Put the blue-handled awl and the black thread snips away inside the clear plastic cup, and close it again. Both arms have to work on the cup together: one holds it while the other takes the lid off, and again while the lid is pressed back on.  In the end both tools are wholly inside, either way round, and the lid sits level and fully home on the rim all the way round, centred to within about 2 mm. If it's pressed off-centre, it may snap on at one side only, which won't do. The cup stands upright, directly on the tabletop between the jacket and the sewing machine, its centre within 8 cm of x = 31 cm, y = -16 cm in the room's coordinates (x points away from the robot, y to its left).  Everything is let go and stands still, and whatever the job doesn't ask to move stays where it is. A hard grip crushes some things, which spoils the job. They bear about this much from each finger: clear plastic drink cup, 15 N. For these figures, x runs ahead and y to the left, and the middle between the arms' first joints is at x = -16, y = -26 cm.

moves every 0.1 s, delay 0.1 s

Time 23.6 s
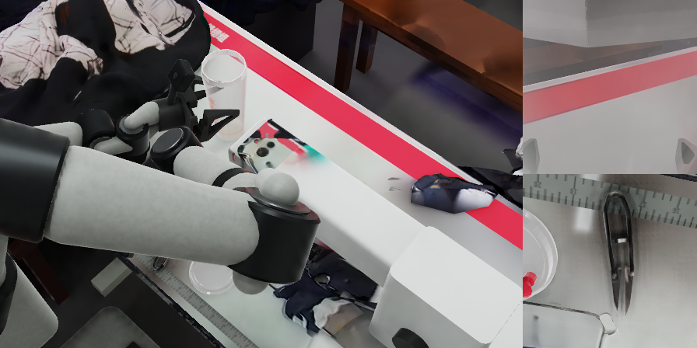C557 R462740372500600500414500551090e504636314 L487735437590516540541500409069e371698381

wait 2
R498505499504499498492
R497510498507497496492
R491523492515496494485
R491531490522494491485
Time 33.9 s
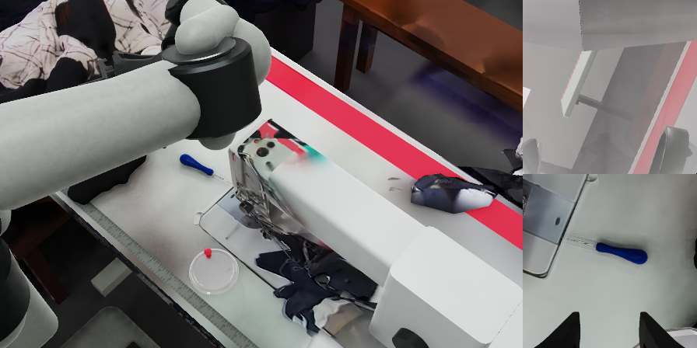C557 R471710403500600501409500541030e492611336 L459713434589508544514588456069e344693369

R502527505498538501500e511524495 L491486525
R501527503498538502500 L491484527
R500525505499537501500 L491486528
R499525505499537501500 L492488526
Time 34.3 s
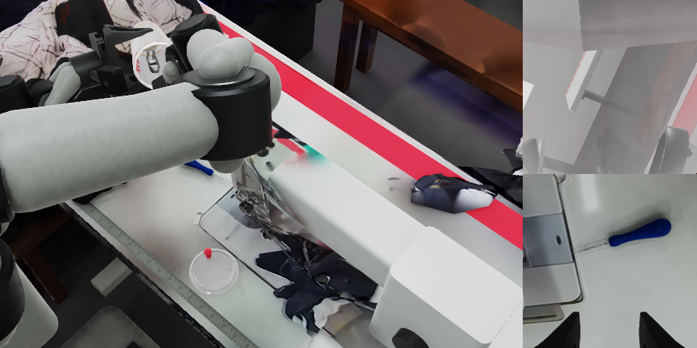C557 R474720408501600502446499584030e494619336 L456705445590506544516588456069e343692372

R497526504498537501500 L493494519
R494526504498537502500 L495496512
R494525507499537502500e500535507 L498500504
R496525508499537502500e497538508 L498502503
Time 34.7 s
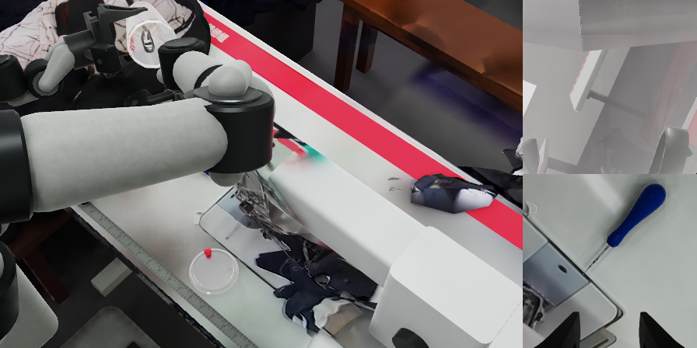C557 R475729412502600502498498600030e494630339 L454702450590507544515588456069e343691375

R496526505499535503500 L499502501
R496526505499534502500 L499502501
R495518505499524502500 L499502501
R493513503499515502500 L499502501
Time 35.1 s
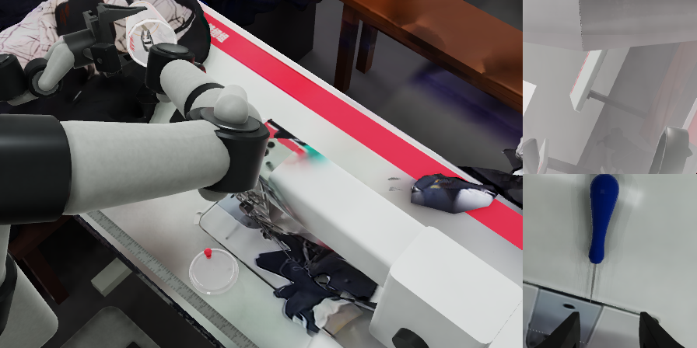C557 R475738414501600501544499590030e492641342 L454703450590507544515588455069e343691375

R495507500500507501500 L499502501
R497502499
R497501498
R498502497
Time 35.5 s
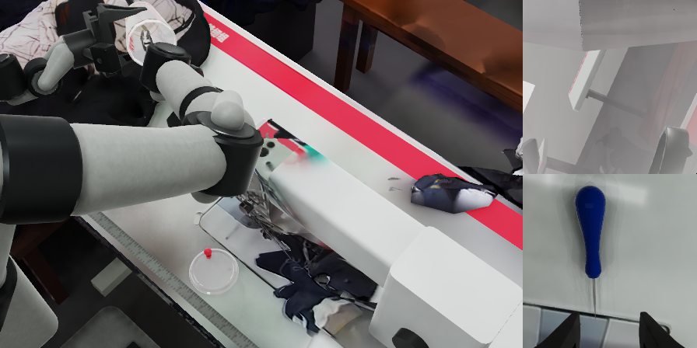C557 R475739415502600501549498587030e490644343 L454703450590507544515588455069e343691375

R498501498
R498501498
R498501498
R498501499
hold
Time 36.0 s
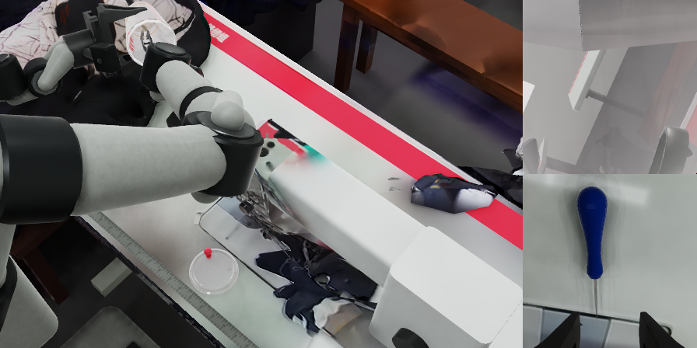C557 R475740415501600501549499587030e491645343 L454703450590507544515588455069e343691375

R501505497499500501492
R504510494499500501492
R512521488500500500494
R521531482
R521537480
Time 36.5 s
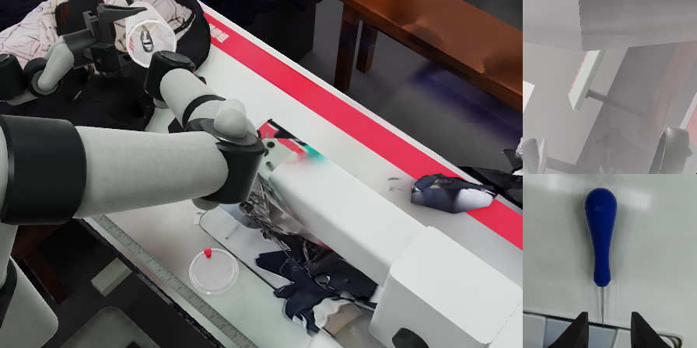C557 R477746412500600501550499587021e491648342 L454703450590507544515588455069e343691375

R516536484
R507528493
R501522498
R498512503
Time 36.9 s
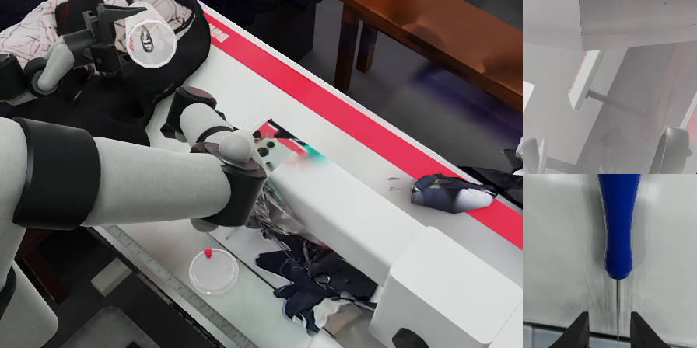C557 R482759406501600499551500586021e491653339 L454703450590507544515588455069e343691375

R497506504
R500502504
R501501503
R500501502
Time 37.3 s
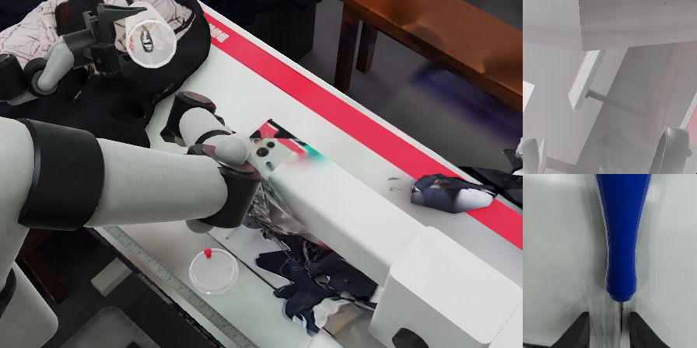C557 R481760407500600499550500586020e490655340 L454703450590507544515588455069e343691375

R500501502
R500501502
R500501502
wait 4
R501501502500500500492
R502501504500500500492
R501501502500499500490
R500501500500499500492
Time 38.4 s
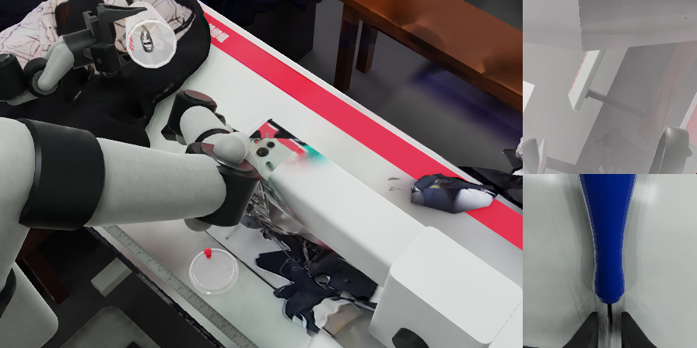C557 R482760408500600500550500587006e489655340 L454703450590507544515588455069e343691375

R500501500500500500495
hold
R500496499
R501492499
R502481500
